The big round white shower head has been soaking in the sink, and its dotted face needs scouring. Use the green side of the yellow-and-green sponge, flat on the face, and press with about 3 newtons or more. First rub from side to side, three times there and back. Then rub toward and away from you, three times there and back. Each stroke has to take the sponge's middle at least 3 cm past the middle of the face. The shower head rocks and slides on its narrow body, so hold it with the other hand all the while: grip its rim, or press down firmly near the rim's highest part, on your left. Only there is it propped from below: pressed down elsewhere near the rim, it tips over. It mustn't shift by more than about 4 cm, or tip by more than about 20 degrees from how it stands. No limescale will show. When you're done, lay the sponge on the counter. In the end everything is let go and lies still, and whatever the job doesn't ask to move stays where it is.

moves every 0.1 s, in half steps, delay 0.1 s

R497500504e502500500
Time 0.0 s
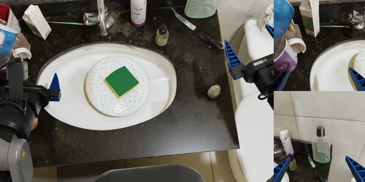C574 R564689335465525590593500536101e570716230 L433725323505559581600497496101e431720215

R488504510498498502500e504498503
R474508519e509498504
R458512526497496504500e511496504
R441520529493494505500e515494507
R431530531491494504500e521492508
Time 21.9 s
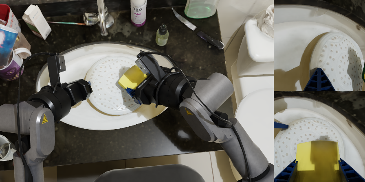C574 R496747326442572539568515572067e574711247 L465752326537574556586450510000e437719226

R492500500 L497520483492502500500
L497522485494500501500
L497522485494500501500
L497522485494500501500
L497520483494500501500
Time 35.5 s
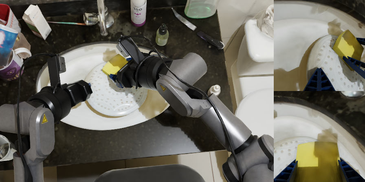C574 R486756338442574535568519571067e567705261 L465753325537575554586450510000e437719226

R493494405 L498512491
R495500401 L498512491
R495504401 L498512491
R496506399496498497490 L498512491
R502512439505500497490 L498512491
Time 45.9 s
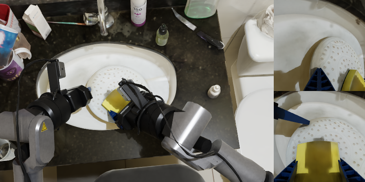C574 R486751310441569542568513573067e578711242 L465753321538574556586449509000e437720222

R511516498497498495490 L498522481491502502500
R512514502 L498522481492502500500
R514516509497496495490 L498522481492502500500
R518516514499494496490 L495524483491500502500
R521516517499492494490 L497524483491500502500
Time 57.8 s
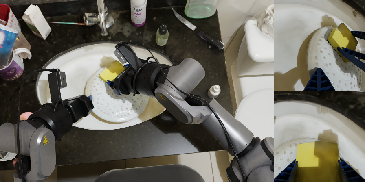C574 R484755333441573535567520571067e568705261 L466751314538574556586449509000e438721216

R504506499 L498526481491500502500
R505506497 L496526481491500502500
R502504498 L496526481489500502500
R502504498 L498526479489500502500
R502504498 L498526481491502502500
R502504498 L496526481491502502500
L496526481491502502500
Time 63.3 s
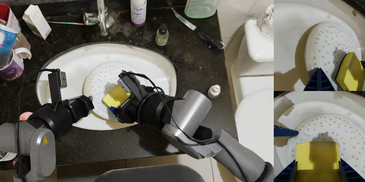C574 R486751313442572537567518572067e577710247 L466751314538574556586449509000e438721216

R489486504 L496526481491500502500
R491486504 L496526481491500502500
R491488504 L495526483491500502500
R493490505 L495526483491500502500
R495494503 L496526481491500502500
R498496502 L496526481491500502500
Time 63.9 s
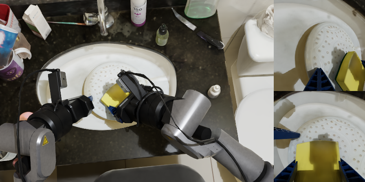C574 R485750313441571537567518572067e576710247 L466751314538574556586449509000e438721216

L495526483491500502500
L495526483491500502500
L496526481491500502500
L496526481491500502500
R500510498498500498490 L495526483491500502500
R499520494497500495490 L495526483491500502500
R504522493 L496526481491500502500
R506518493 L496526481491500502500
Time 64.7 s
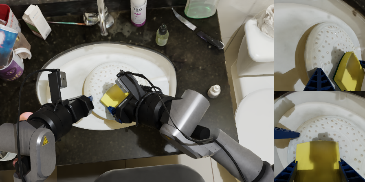C574 R485751313441572537567518572067e576710247 L466751314538574556586449509000e438721216

R506516493 L495526483491500502500
R507516493 L495526483491500502500
R507514493 L495526483491500502500
R507514493 L495526483491500502500
R507514493 L495526483491500502500
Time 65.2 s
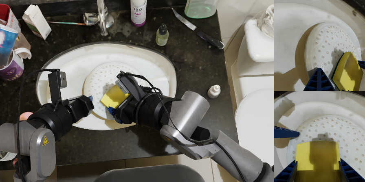C574 R485752312441572537567518572067e576710247 L467751314538574556586449509000e438721216

R507514493 L495526483491500502500
R506512493 L495526483491500502500
R505510495 L495526483491500502500
R505510495 L495526483491500502500
R505510495 L495526483491500502500
R505510495 L495526483491500502500
R505510495 L495526483491500502500
R505510495 L495526483491500502500
R505510495 L495526483491500502500
R505510495 L495526483491500502500
R505510495 L495526483491500502500
R506508499 L495526483491500502500
R509506504498502498490 L495526483491500502500
R507508518 L495526483491500502500
R506510530500502498490 L495526483491500502500
R504512552 L495526483491500502500
R504516562 L495526483491500502500
R504518570 L496526481491500502500
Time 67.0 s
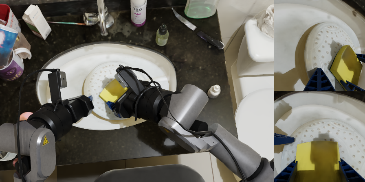C574 R484753320440571537566518573067e573709251 L466751314538574556586449509000e438721216

R506520571 L498526481489500502500
R507522569 L498526479489500502500
R507524567 L500526480490502500500
R508518540 L500528478490502500500
R511512516 L500528478491502502500
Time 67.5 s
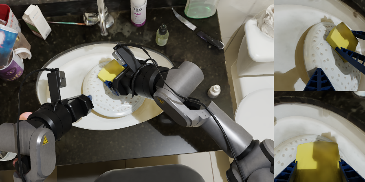C574 R482755335441571538567518572067e568706260 L466751315537574556586449509000e438721216

R510508502 L500528478491502502500
R508508502 L500528478489502502500
R508508502 L500528478489502502500
R508508500 L500528478489502502500
R508508500 L500528480489502502500
R508508500 L500528480489502502500
R508508500 L500526478490502500500
R508508500 L500528478492500500500
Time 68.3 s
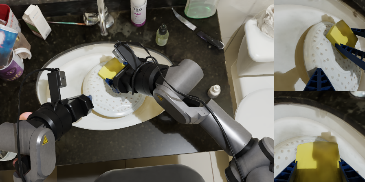C574 R483755335441571538567518572068e567705261 L466751315537574556586450509000e438721216

R508508500 L500528480491500502500
R508508500 L500528480489502502500
R508508500 L500528480489502502500
R508508500 L500528480489502502500
R508508500 L498528477490502500500
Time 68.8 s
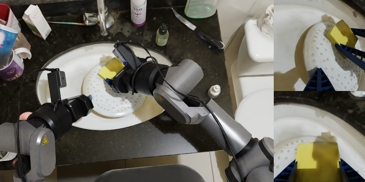C574 R483755335441571538567518572068e567705261 L466751315537574556586450509000e438721216

R508508500 L498528477492502500500
R508508500 L498528479491500502500
R508508500 L498528479489500502500
R508508500 L498528479489500502500
R508508500 L498528479489502502500
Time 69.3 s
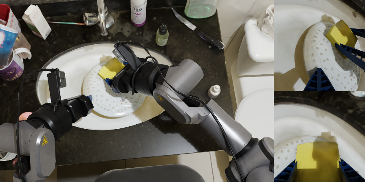C574 R483755335441571538567518572068e567705261 L466751315538573556586449509000e438721216

R508508500 L498528479489502502500
R506512491491500496490 L498528479489502502500
R501518484482498496490 L498528479491500502500
R505512456486498497490 L498528479491500502500
R508502428491498496490 L498528479491500502500
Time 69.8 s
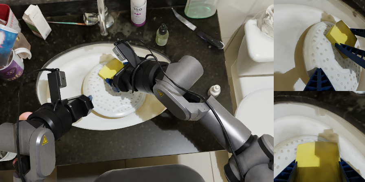C574 R483755334441573534567521571068e568705261 L466751314538574556586449509000e438721216

R510502408493498496490 L498528481491502502500
R509504406495498497490 L496528481491500502500
R509506406494498499490 L496528481491500502500
R504502409494496499490 L491532482489500504500
R504508438492498498490 L493528482491500502500
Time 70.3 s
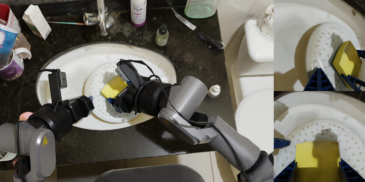C574 R485752315442574533568521571068e574708252 L467751314538574556586449509000e438721215

R500512467494498499490 L495528483491500502500
R501510486 L493528482491500502500
R500506490 L493528482491500502500
R500506490 L495528483491500502500
R500506490 L495528483491500502500
R500506492 L493526482491500502500
R500506492 L493526482491500502500
R500506492 L493528482491500502500
R500506492 L493528482491500502500
R500506492 L495526483491500502500
R500506492 L495526483491500502500
R500506492 L493528482491500502500
R500506492 L493528482491500502500
R500506492 L493526482491500502500
R500506492 L495526483491500502500
R502504498506500499490 L495528483491500502500
R505502503514502501490 L493528482491500502500
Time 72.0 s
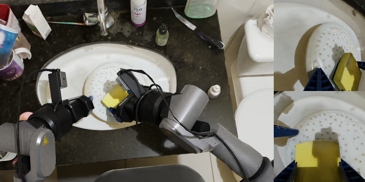C574 R486753312442575532567522571067e575709249 L467751314538574556586449509000e438721216

R503502517512500500490 L493526482491500502500
R502504531508500500490 L496526481491500502500
R500506553 L496528481491500502500
R501510567 L496526481491500502500
R503512576 L496526481491500502500
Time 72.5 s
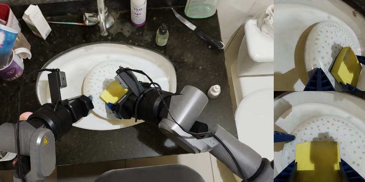C574 R484753319440571537566518573068e574709251 L466751315538574556586449509000e438721216

R505516578499504496490 L498526479489500502500
R505518575 L498526479489502502500
R508520571 L500526480489502502500
R507522536493500496490 L500528478491502502500
R507522504485500495490 L500528478491502502500
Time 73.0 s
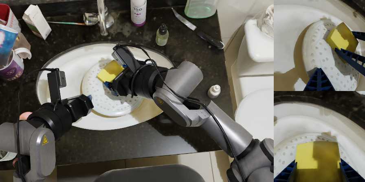C574 R482755334440572535566520572068e569706259 L466751315537574556586450509000e438721216

R511510464489500494490 L500528478490502500500
R515502434495500495490 L500528478490502500500
R515502413 L496528481491500502500
R508502408 L494534480489500504500
R508506408 L496530481491500502500
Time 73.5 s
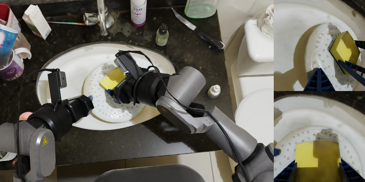C574 R484753322442574534568521571068e572707256 L466751314538574556586449509000e437721216

R508508408 L496528481491500502500
R506510440 L496528481491502502500
R502510470 L496528481489502502500
R500508488 L496528481489500502500
R500508492 L496528481491500502500
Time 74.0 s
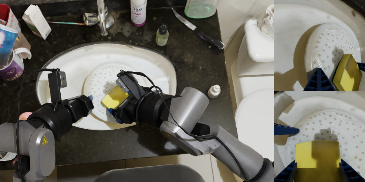C574 R485753312442574533567521571068e576709249 L467751314538574556585449509000e437721216

R500508492 L496528481491500502500
R500508492 L496528481491500502500
R500508492 L496528481491500502500
R500508492 L496528481491500502500
R500508492 L496528481491500504500
R500508492 L496528481491500504500
R500508492 L496528481489500502500
R500508492 L496528479489500502500
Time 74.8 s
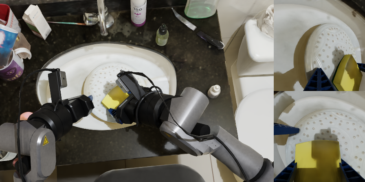C574 R485753312442574533567521571068e576709249 L467751315538574556586449509000e437721216

R500508492 L496528479491500502500
R500504500504500499490 L496528479491500502500
R500500508510502500490 L496528479491502502500
R500500522510502500490 L496528479489502502500
R499502535508502500490 L496528479489500502500
R499504555 L496528481489500502500
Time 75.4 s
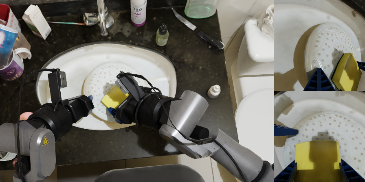C574 R485753314442572537567518572068e575709249 L466751315538574556586449509000e437721216

R500506569 L496528481491500502500
R503510578500502498490 L496528479491502502500
R505516578 L498528479489502502500
R507518575 L498528479489500502500
R508520571 L498528479489500502500
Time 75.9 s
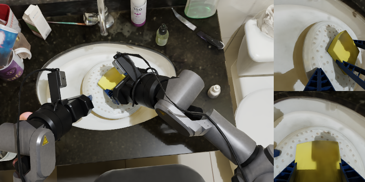C574 R482754328440571537566518572068e571707257 L466751315537574556586449509000e437721216

R507520536491502496490 L498528477489502502500
R506520501485500495490 L498528477489502502500
R509508463489500496490 L501528476489502502500
R513500433495500497490 L500528478489502502500
R512500413 L498528479491500502500
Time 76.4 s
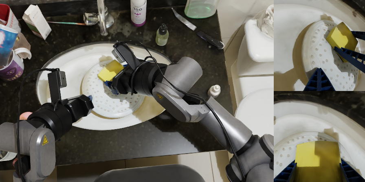C574 R483754330441574534568522570068e569705260 L466751314538574556586449509000e437721216

R510504408 L496528481491500502500
R506506407 L493528482491500502500
R504504409 L492534480491500502500
R506504448502498498490 L493530482491500502500
R506500489511500498490 L494528480491500502500
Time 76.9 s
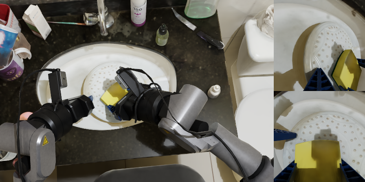C574 R485753312442574534567521571068e575709250 L467751314538574556586449509000e437721216

R504500519511502498490 L494528480491500502500
R500500533506500501490 L494528480491500502500
R497502555 L494528480491500502500
R498506569 L496528481489500502500
R501510578 L496528481489500502500
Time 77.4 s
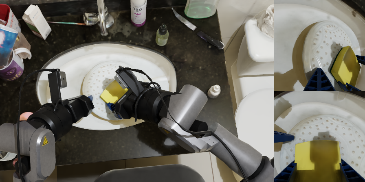C574 R485753315441572536566518572068e575709250 L467751314538573556585449509000e437721215

R500500500500500500490 L496528481491500502500
R500500500500500500490 L496528479491502502500
R494498529 L496526481491500504500
R498496518 L496526481491500502500
R500496508 L496526481491500502500
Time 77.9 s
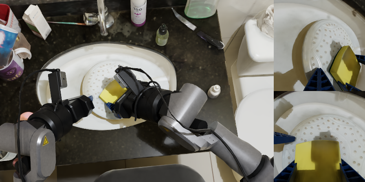C574 R484753316440572535566519573068e575708251 L467751314538574556586449509000e437721215

R501496506 L494526480491500502500
R499496506 L493526482491500502500
R499496504 L493526482491500502500
R499496504 L493526482491500502500
L493526482491500502500
L493526482491500502500
L493526482491500502500
L493526482491500502500
R498496500 L493526482491500502500
R498492500 L493526482491500502500
R502474498 L493526482491500502500
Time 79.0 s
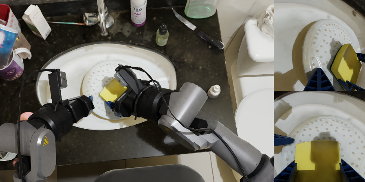C574 R484753317440572536566519573068e576708251 L467751314538574556586449509000e437721215

R507458497 L493526482491500502500
R531436486 L493526482491500502500
R557424473 L493526482491500502500
R589450461502500498490 L493526482491500502500
R608480452503500496490 L493526482491500502500
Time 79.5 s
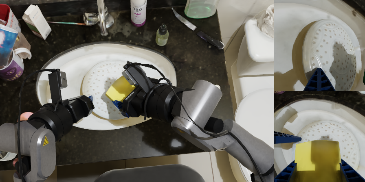C574 R494738313440571536565518574068e586703248 L467751314538574556586449509000e437721215

R619504445504502491490 L493526482491500502500
R619506446509504487490 L493526482491500502500
R618510442509504486490 L493526482491500502500
R618512442509502486490 L493526482491500502500
R609520446507502487490 L493526482491500502500
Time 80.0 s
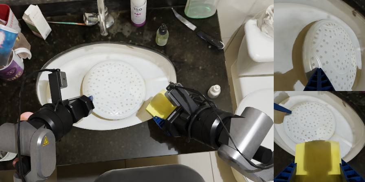C574 R523737301447572544567505574068e606692228 L467751314538574556586449509000e437721215

R600530449505504487490 L493526482491500502500
R567536462500502492490 L493526482491500502500
R538540473 L493526482491500502500
R519528487 L493526482491500502500
R510520490 L493526482491500502500
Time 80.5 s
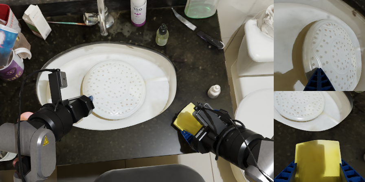C574 R537743294451574546568499573068e613681214 L467751314538574556586449509000e437721215

R504512493 L493526482491500502500
R501508494 L493526482491500502500
R499504496 L493526482491500502500
R499504496 L493526482491500502500
R499502496 L493526482491500502500
R501502496 L493526482491500502500
L493526482491500502500
L493526482491500502500
L493526482491500502500
L493526482491500502500
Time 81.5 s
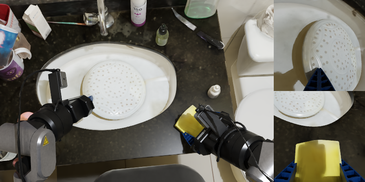C574 R538745293452575546568500573068e613680212 L467751314538574556586449509000e437721215

L493526482491500502500
L493526482491500502500
L493526482491500502500
R500500500500500500535 L493526482491500502500
R500500500502500500535 L493526482491500502500
R500498500500500500529 L493526482491500502500
R500498502500502500509 L493526482491500502500
R498482502 L493526482491500502500
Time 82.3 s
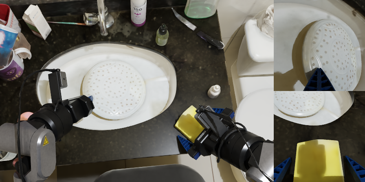C574 R538745293452575546569500573100e614679212 L467751314538574556586449509000e437721215

R498470502 L493526482491500502500
R501452496 L493526482491500502500
R501438494 L493526482491500502500
R501450494 L493526482491500502500
R503470496 L493526482491500502500
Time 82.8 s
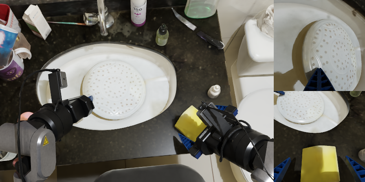C574 R537734293452574546569500573100e615675213 L467751314538574556586449509000e437721215

R503488496 L493526482491500502500
R502498498 L493526482491500502500
R501502496 L493526482491500502500
L493526482491500502500
L493526482491500502500
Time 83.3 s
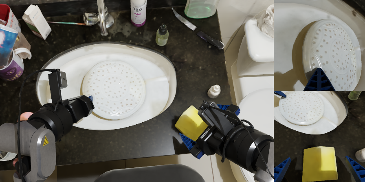C574 R538732292452574546569500573100e616673213 L467751314538574556586449509000e437721215

L493526482491500502500
L493526482491500502500
L493526482491500502500
L493526482491500502500
L493526482491500502500
L493526482491500502500
L493526482491500502500
L493526482491500502500
L490506488497500504500e500500490
L482458498516498503500e498500479
L472412509532496504500e498500469
L479410512530498502500e501500476
L489458502514500503500e500500488
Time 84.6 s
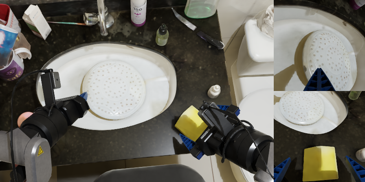C574 R538732292452574546569500572100e616673213 L463738315536565567587450502000e437721212

L496492497
hold
hold
hold
hold
